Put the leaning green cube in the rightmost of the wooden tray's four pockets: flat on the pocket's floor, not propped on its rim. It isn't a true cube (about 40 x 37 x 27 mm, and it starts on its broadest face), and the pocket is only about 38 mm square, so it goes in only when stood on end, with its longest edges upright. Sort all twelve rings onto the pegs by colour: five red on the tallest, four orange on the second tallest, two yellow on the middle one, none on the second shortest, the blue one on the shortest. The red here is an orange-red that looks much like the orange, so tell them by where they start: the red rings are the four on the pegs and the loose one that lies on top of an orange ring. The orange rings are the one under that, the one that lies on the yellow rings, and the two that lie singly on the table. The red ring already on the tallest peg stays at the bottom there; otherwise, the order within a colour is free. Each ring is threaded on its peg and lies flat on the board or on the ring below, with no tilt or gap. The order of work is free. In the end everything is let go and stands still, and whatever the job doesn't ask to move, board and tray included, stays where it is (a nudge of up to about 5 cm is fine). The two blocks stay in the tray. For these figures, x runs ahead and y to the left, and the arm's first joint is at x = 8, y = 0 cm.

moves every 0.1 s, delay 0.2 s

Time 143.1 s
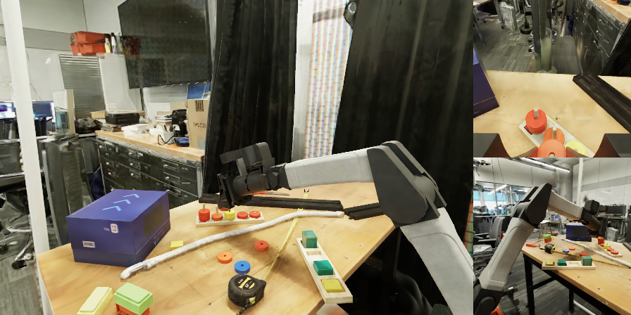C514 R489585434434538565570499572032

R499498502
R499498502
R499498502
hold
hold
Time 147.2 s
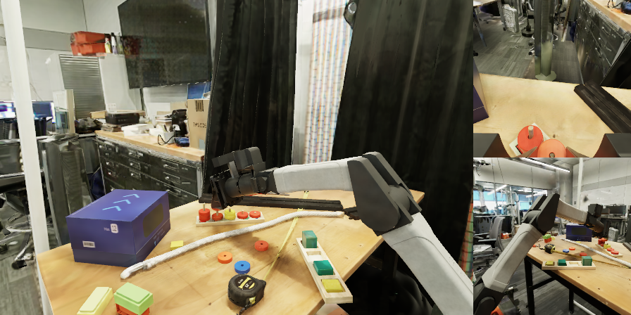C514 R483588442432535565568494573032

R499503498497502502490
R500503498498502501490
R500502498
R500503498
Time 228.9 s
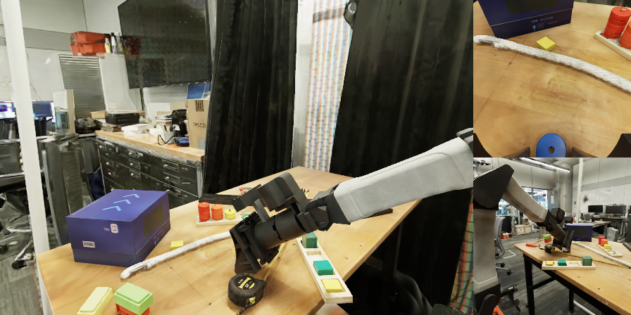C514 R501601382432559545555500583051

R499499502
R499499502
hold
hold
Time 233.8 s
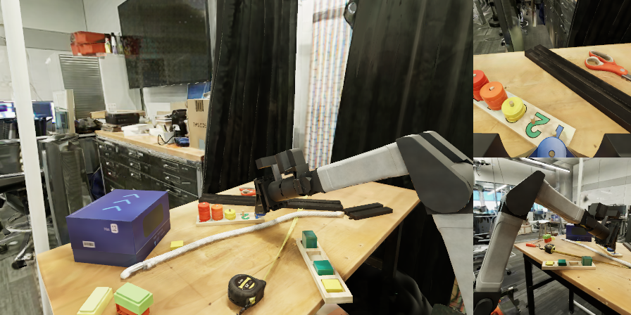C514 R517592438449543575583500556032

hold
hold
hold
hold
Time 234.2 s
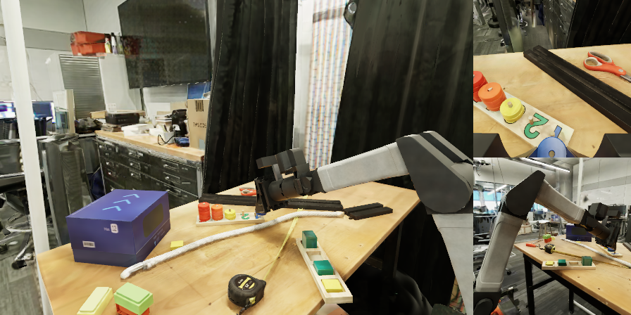C514 R518591438450543575583500556032

R499496501501499499490
R498491501503499499490
R496493505503499499490
R493497509
R492505509
R493512508500499498490
R496515504499499497490
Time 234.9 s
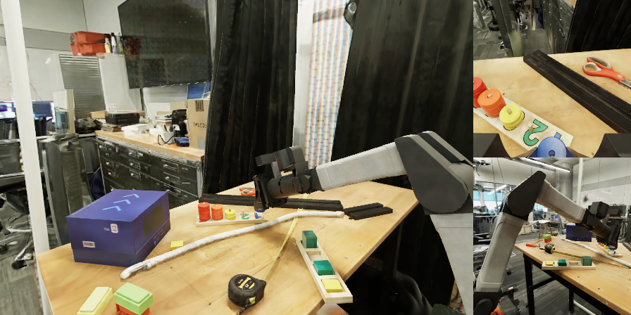C514 R516590440449541576583499556032

R496512504499499497490
R495506503498500501490
R493503501496502505490
R497503502500498498490
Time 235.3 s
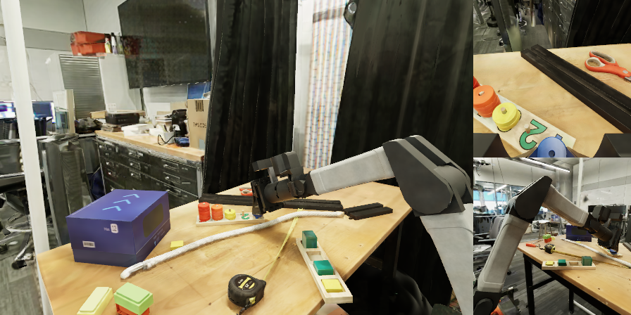C514 R515595442450543575583499556032

R500505503505494490490
R499505501501498496490
R496505498495502504490
R498505499498500500490
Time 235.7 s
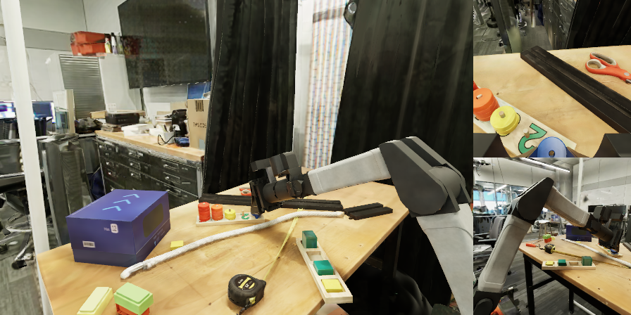C514 R514595443450543575583499556032

R501505501503496492490
R499505499500498497490
R496505497495502505490
R498505498498500500490
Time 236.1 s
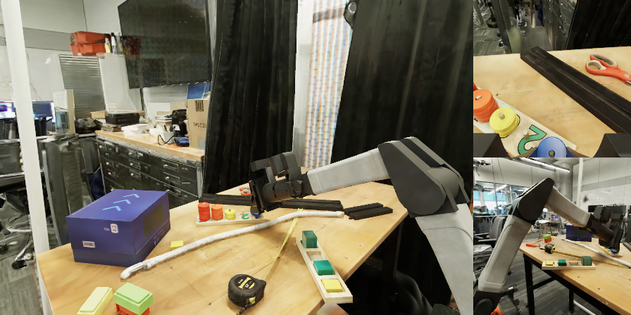C514 R514595444450542576583498556032

R501505500503496493490
R499505499500498497490
R496505497495502505490
R495505496493503506490
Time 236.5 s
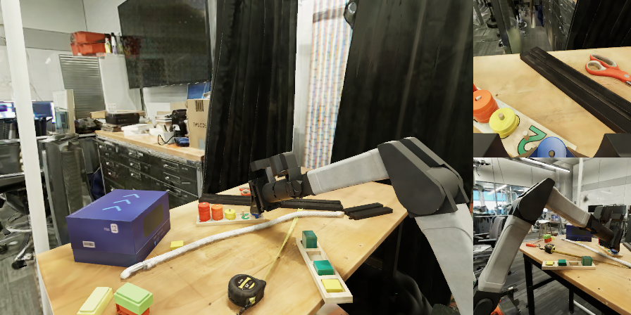C514 R514595444450542576583498556032

R498506498498499499490
R501506500504494490490
R502507500504494489490
R500507499501496494490
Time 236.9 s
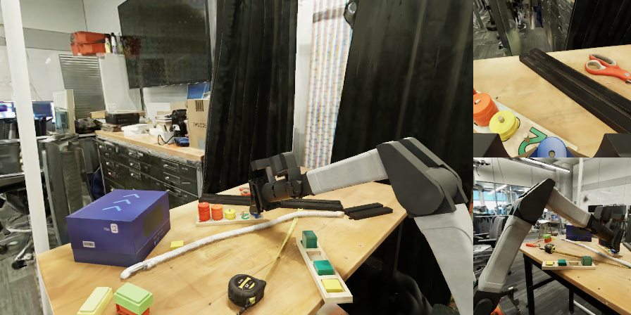C514 R514595445450542576584500555032

R497507497497500501490
R497507496496500502490
R497505496496500501490
R498504496
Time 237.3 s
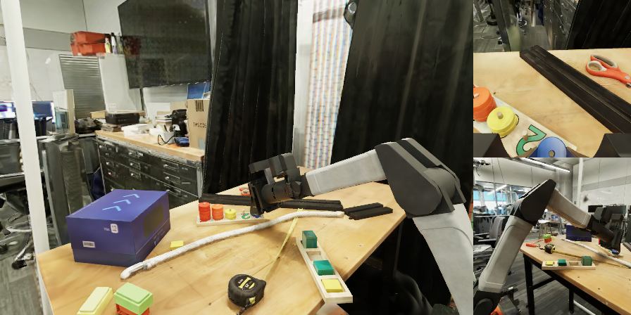C514 R514596445450542576582496557032

R498504497
R498504496
R498504496
R499504496
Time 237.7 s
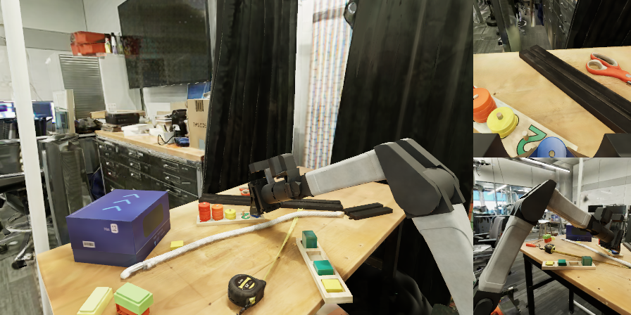C514 R514596445450543576583497556032

R499504497
R500504497
R500503498
R500502499
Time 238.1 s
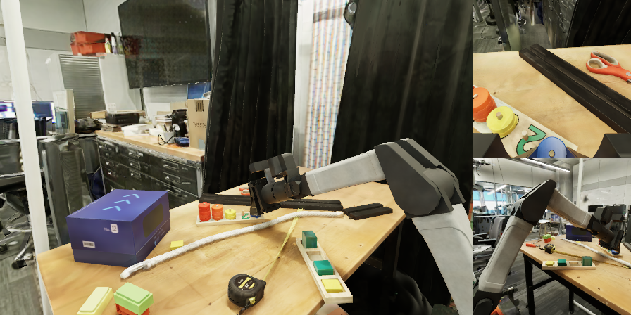C514 R514596445450544575583498556032

R500502499
R500502499
R500502499
R500502499
R501502499
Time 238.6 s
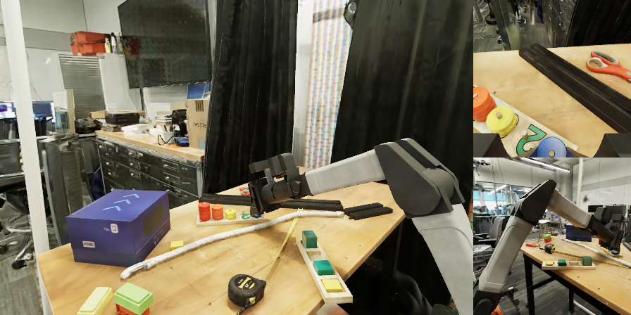C514 R514596445451544575583498556032

R501502499
R500502499
R500502499
R500502499
R501501499
R501499499
R501499499500500500514
R500499499500500500512
R500500499500500500510
R500498500
R499497501
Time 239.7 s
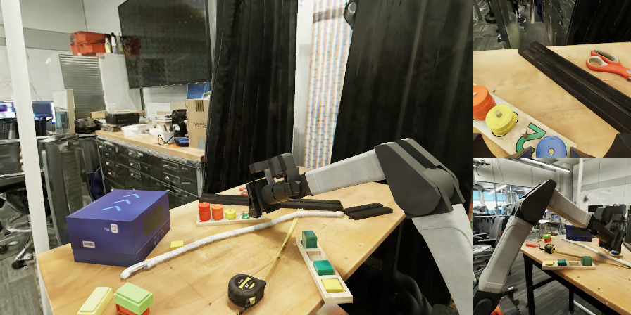C514 R514597444451545575583498556045

R499496501
R499496501
R500491501503500502500
R499487501503500502500
R500475501505500504500
R500463500507500505500
R501452498508500506500
R502441496509500506500
R509442486506500505532
R515449478502500502532
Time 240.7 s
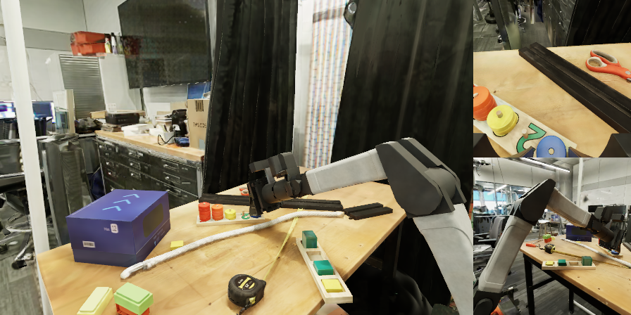C514 R514595444451544575583498556042

R521460469497500499520
R523472466494500497500
R523484466492500496500
R517494474493500497500
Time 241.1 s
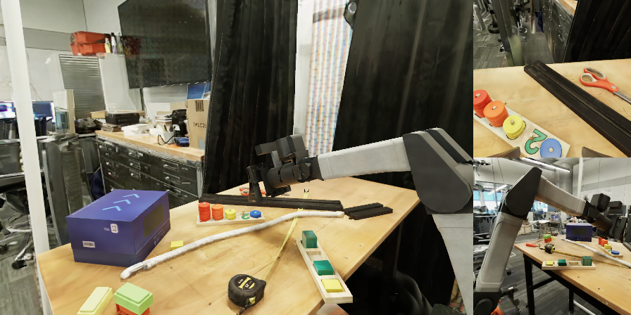C514 R518580439450540577583498556075

R517492474494500498500
R518487472495500498500
R516480475498500500500
R513472481
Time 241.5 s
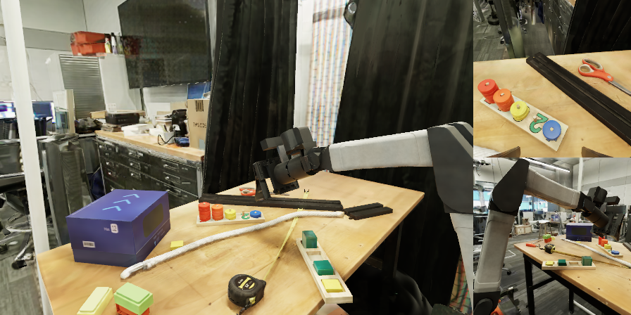C514 R522579432451547574583499556075

R508477488
R505485492
R504491494
R503490495
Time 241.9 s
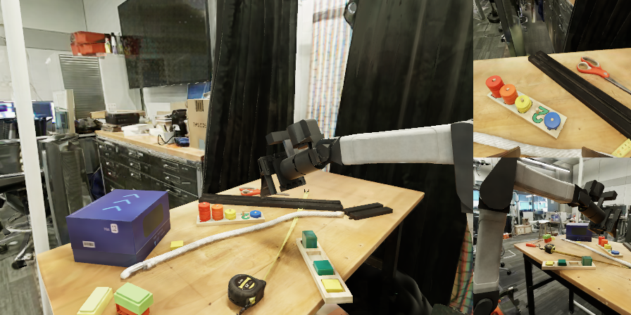C514 R525574428451547573583499556075

R503489496
R503489496
R502488496
R502489497
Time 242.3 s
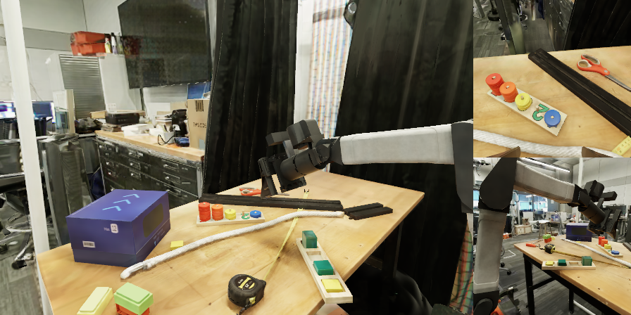C514 R525574427451549573583499556075

R501493499
hold
R500503501
R500503501
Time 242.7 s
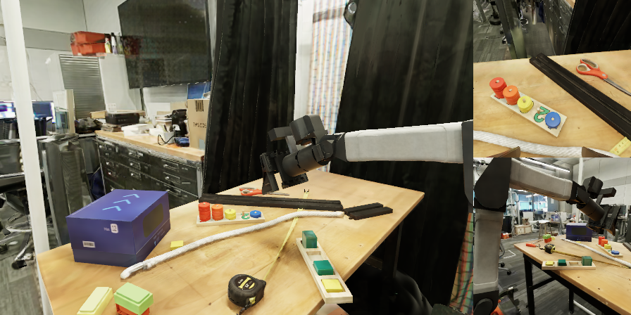C514 R526571426451546574583500556075

R500503501
R500503501
R500503501
R500503501
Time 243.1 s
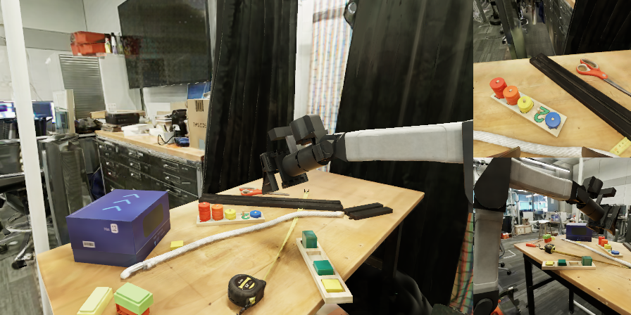C514 R526571426451546574583500556075

R500503501
R500503501
R500502501
R500502501
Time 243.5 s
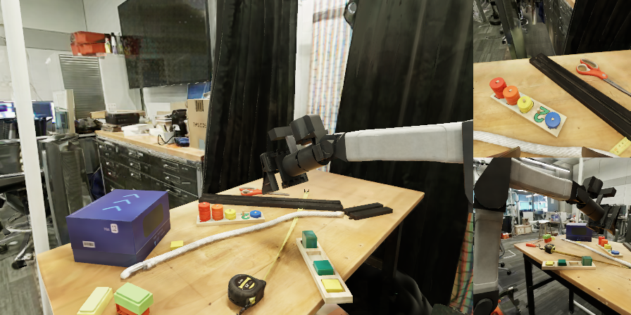C514 R526571426451546574583500556075

R499502500
R499502500
R499502500
R499502500
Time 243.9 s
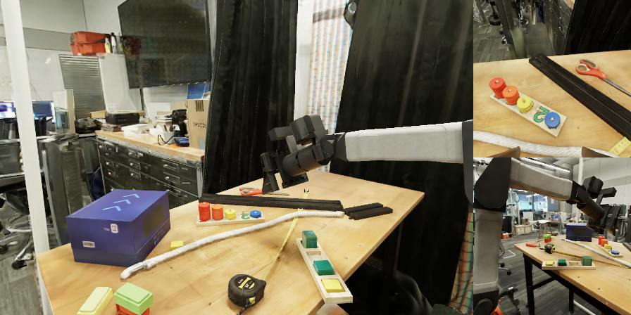C514 R526571427451546574583500556075

R499502500
R499502500
R499502500
R500502500
done
